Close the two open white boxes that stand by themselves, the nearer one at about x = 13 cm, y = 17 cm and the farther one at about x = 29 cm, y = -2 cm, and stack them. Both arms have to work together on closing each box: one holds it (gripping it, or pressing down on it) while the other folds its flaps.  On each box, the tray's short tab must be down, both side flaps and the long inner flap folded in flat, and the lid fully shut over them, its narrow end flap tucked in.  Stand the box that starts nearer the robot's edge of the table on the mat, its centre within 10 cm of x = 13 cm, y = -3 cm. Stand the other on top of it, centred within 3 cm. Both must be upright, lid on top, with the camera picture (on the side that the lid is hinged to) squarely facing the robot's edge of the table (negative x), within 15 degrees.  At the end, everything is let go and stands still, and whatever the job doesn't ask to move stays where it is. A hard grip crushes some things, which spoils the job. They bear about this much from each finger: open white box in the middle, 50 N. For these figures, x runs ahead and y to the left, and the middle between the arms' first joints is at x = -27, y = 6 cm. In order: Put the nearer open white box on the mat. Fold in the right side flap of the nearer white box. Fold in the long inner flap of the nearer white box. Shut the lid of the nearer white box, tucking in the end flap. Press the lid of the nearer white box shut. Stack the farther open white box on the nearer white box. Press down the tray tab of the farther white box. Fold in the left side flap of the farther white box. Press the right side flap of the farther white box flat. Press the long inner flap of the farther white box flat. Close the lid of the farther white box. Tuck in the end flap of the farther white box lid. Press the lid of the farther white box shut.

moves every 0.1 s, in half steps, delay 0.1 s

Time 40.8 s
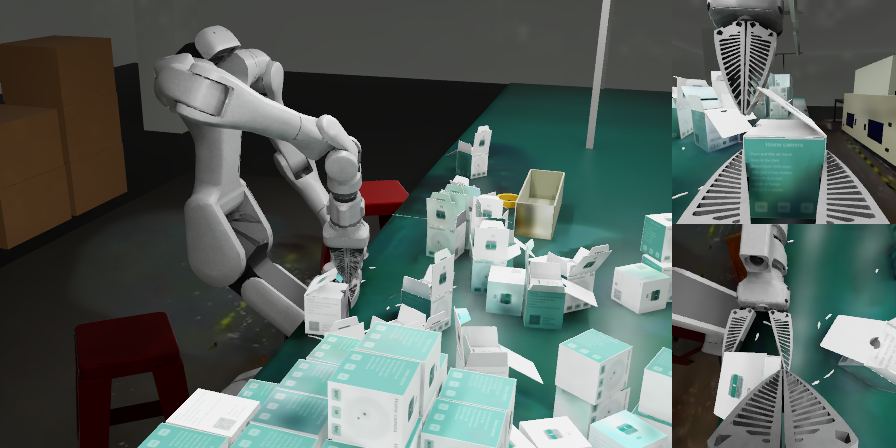C520 R507687660504595530599500488000e436574594 L495702662478507403402499522097e477645800

hold
R515480499
R528462496
R520436497
R504420499
R475434502
R451456505e444504486
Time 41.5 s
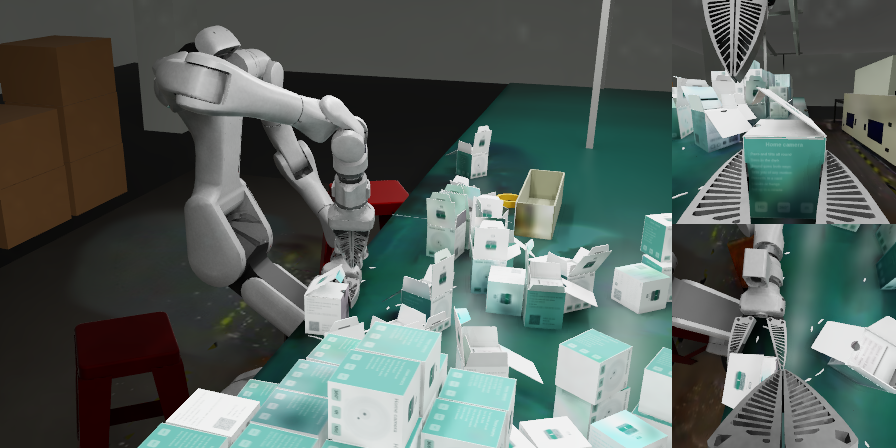C520 R508675659503595530599500489000e436571594 L495702662478507403402499522097e477645800

R432486507e435520485
R432508505
R456508503
R491522499
R505538496
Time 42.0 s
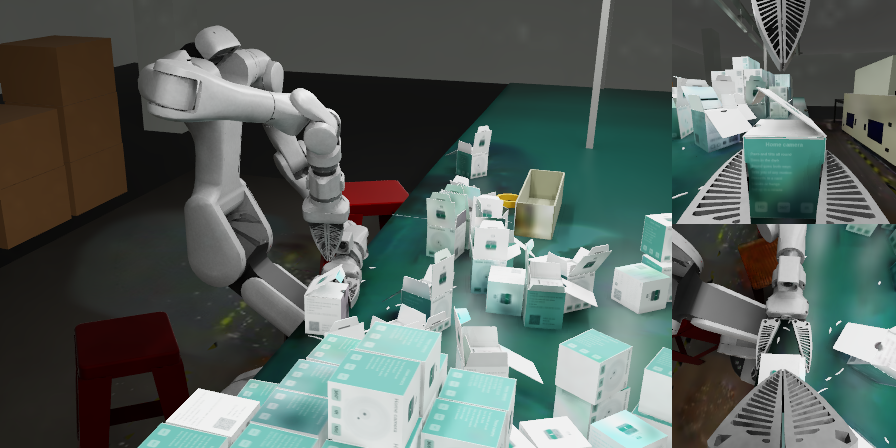C520 R495673661503595530599500488000e424573592 L495702662478507403402499522097e477645800

R502542499
R500532500
R504526501
R509522501
R509518501
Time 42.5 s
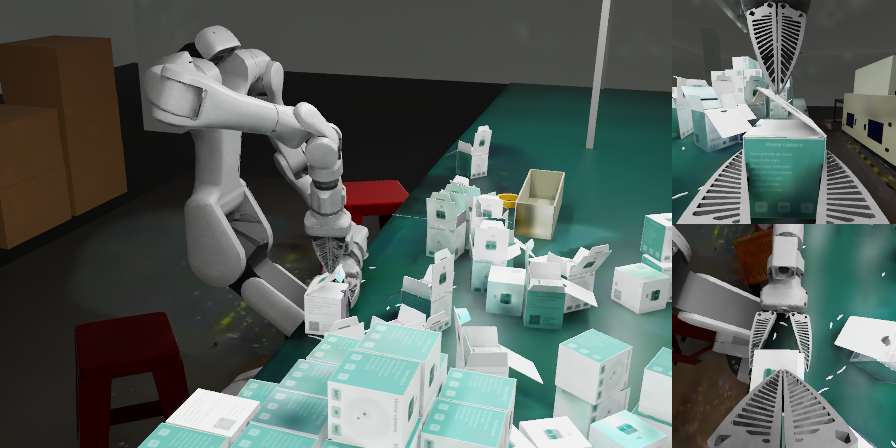C520 R497681660504595530599500488000e426575592 L495702662478507403402499522097e477645800

R507514502
R507512502
R507510502
R507510502
R509510501
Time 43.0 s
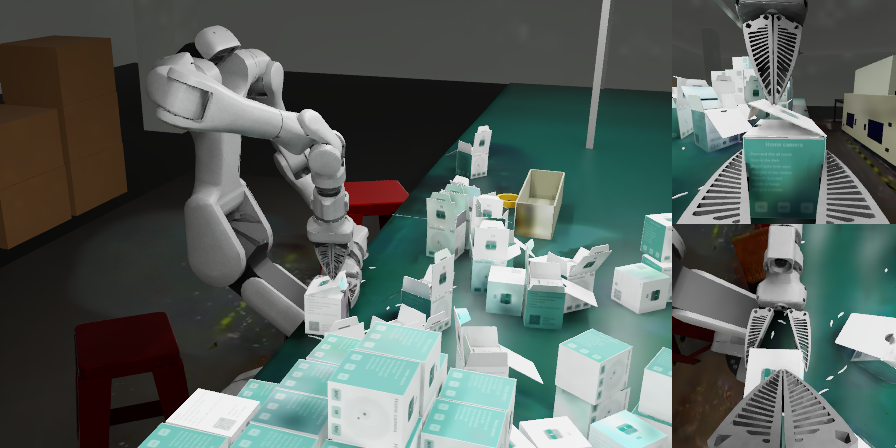C520 R498684659503595530599501488000e428576593 L495702662478507403402499522097e477645800

R507508502
R505504502
R505502502
R505500502
R503500503
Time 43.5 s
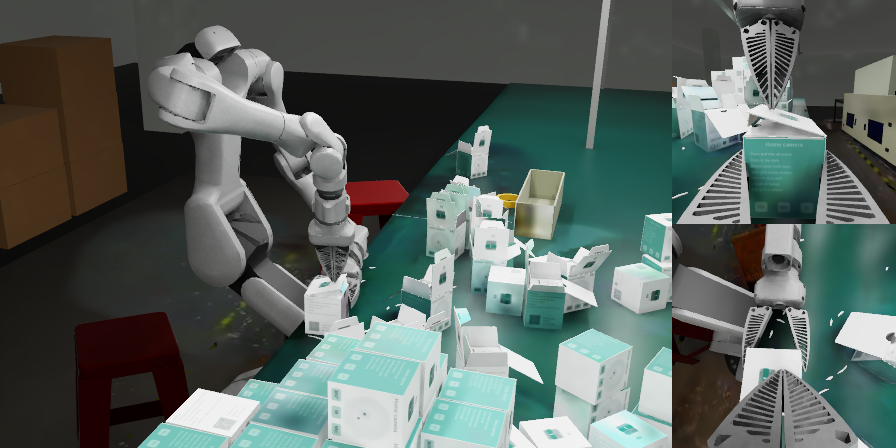C520 R498685659503595530599501488000e428577593 L495702662478507403402499522097e477645800

hold
R503504501
R503508501
R502510499
R502510499
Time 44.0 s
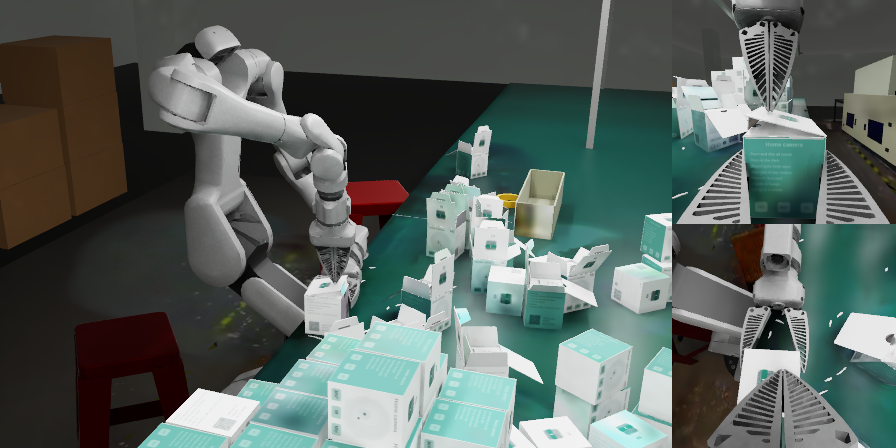C520 R499686660504595530599500488000e429577593 L495702662478507403402499522097e477645800

R502510499
R502510499
R502512499
R500510500
R500508500
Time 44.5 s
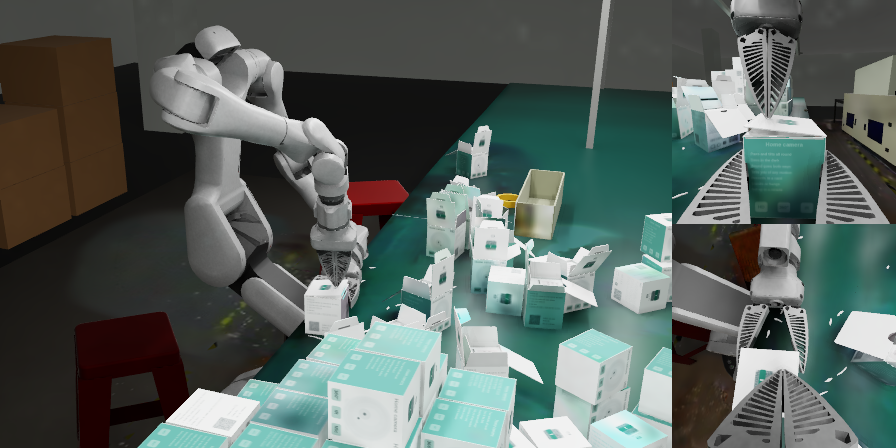C520 R500689659504595530599500488000e430578593 L495702662478507403402499522097e477645800

R499506498
R499506498
R497506499
R497506499
R497508499
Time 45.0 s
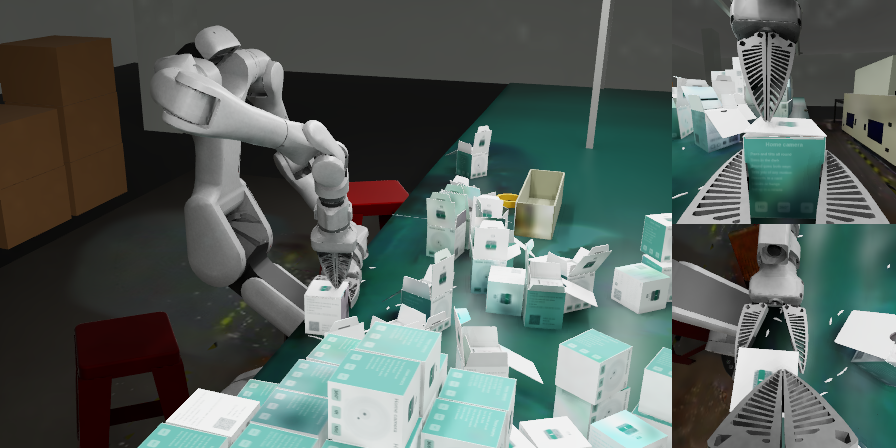C520 R500690659504595530599500488000e430578593 L495702662478507403402499522097e477645800

R497508499
R497508499
R497508499
R500500500
hold
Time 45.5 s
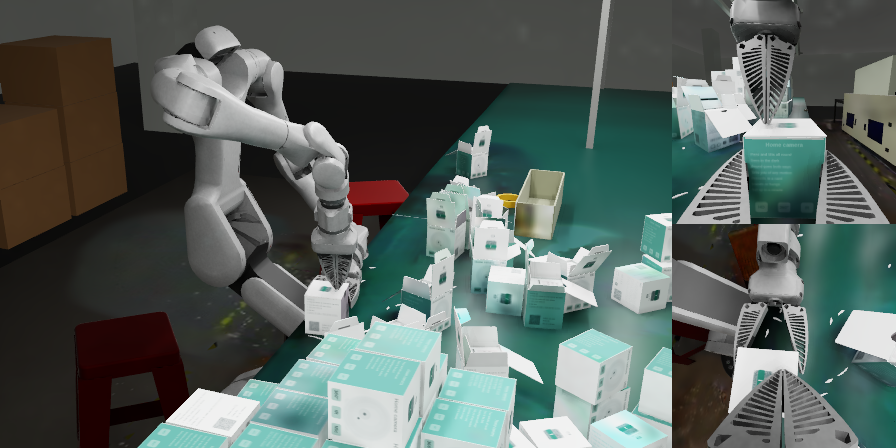C520 R500690660504595531599500488000e430579593 L495702662478508403402499522097e477645800

hold
R497498499
R497496497
R497494497
R497496497
R497498497
R497498497
R497498497
hold
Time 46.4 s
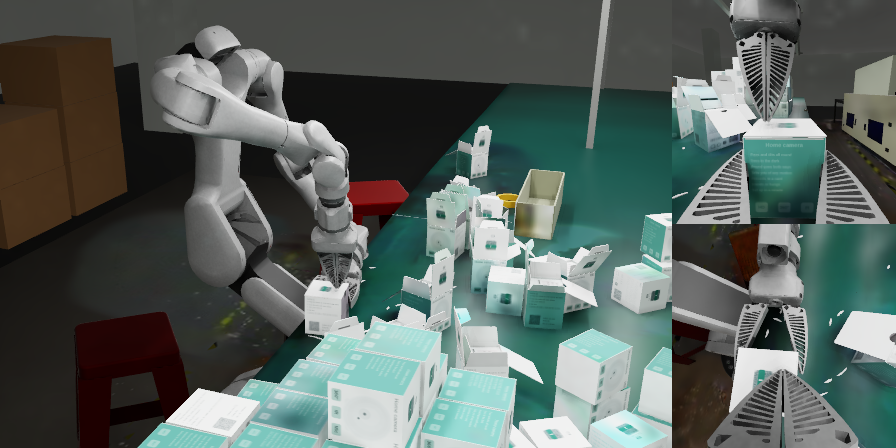C520 R500690659504595531599499489000e430578593 L495702662478508403402499522097e477645800

hold
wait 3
R504456499500498500505
R509412497500498500505
R537408491499486496519
R552426486496474495519
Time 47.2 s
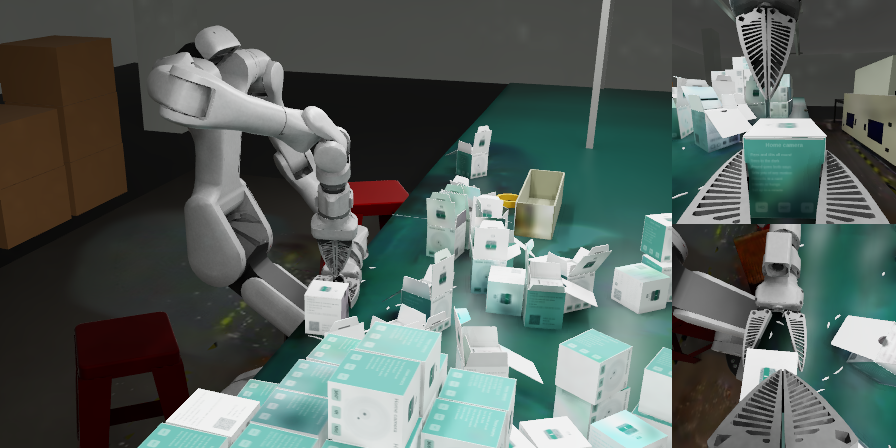C520 R500680659502595530600501491004e430575593 L495702662478507403402499522097e477645800

R562454484494466494532
R561474487492462494523
R558488490492460496533e562496520
R554496491495460498524e561502523
R550504491495462498533
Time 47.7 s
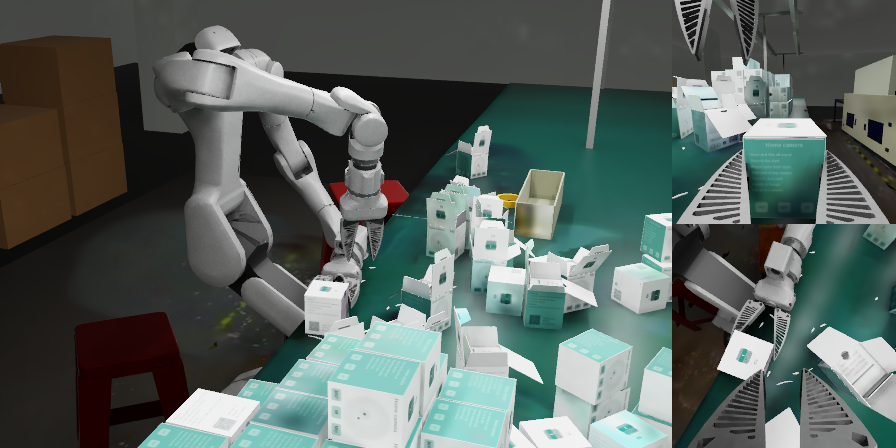C520 R514670655497597525598498520052e443569597 L495702662478507403402499522097e477645800

R552502492492462496523
R554502496493462498531
R556504497495460498522
R559508504495460498527e572496553
R562510514493460498518e578496563
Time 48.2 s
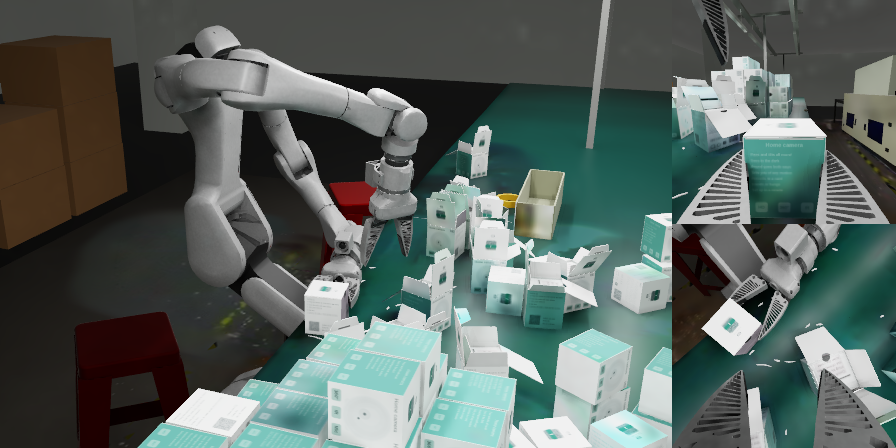C520 R528670652492598517586498550101e458571605 L495702662478507403402499522097e477645800

R566504530495466498515
R553510536497474499508
R539516531497480499500
R522514520497488499500e531494538
R517510517498490501500e525486535
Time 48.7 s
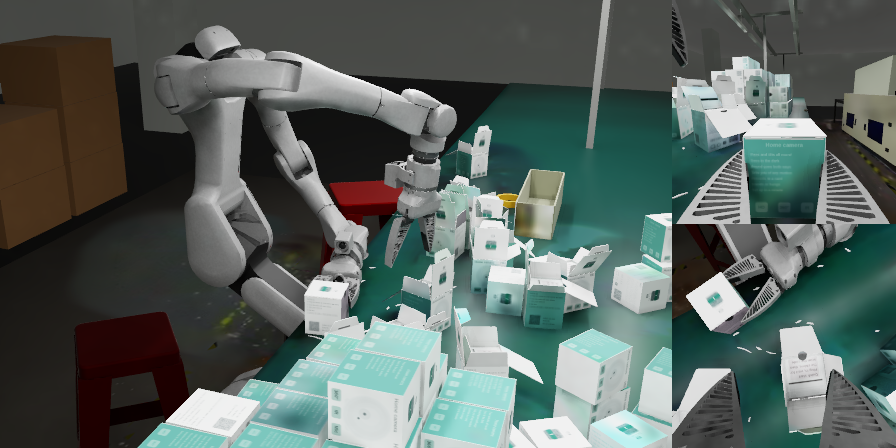C520 R541672657490599512573500568118e472573619 L495702662478507403402499522097e477645800

R527498522499490498500
R523500524499490498500
R513508519500492500500
R511506517e515496524
R507506514e513490523
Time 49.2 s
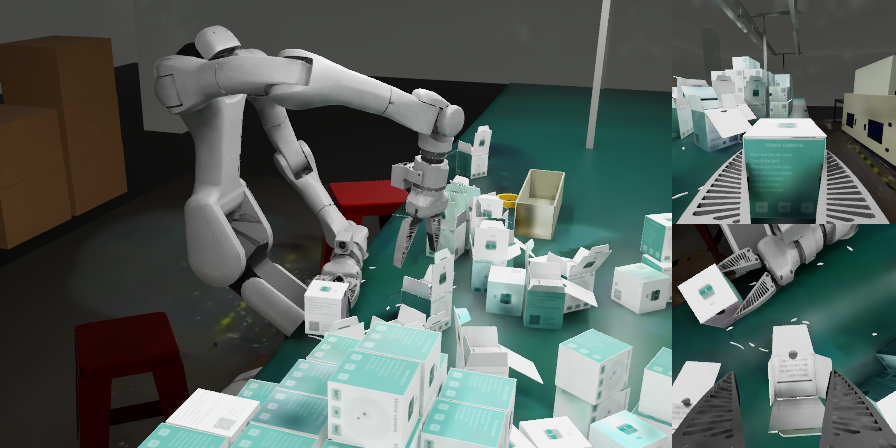C520 R545674660489599510569500572119e477573626 L495702662478507403402499522097e477645800

R514496514499494498500
R513498512499494498500
R508502512
R505506513502494499500
R501504510e507496514
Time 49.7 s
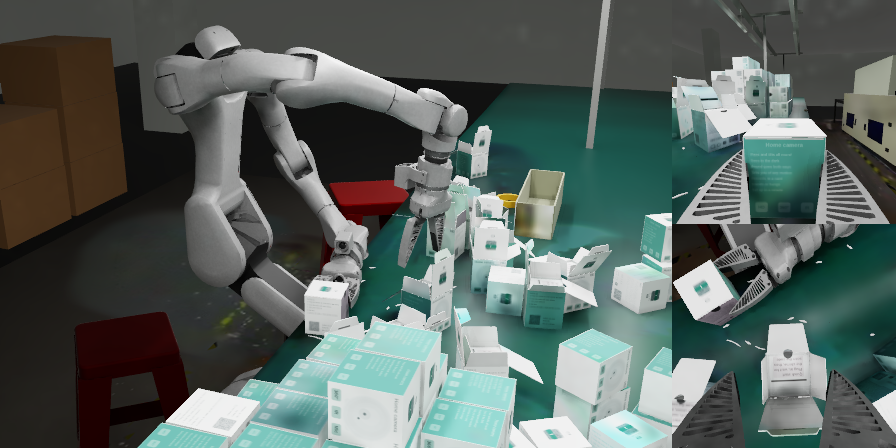C520 R548674662490599509568500574119e480572630 L495702662478507403402499522097e477645800

R500504506e506492511
R505496509
R503496508
R501498504
R501498504
